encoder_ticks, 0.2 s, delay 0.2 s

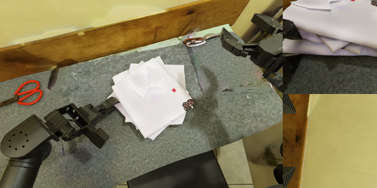R joints 6 -8 -12 -160 -17 73 4, 481 -237 280, 96 13 -25, 14 -99 3, 108. L joints -11 66 -26 -102 -35 -36 -34, 408 204 26, 37 -61 -71, -36 61 -71, 32. Camera 204 146 718, 29 -9 -95, -29 -96 0
2116,1957,1915,225,1857,2876,2090,108,1918,2801,1755,884,1646,1638,1664,32

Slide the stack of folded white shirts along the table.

2116,1957,1915,225,1857,2876,2090,108,1909,2790,1749,887,1643,1639,1655,32
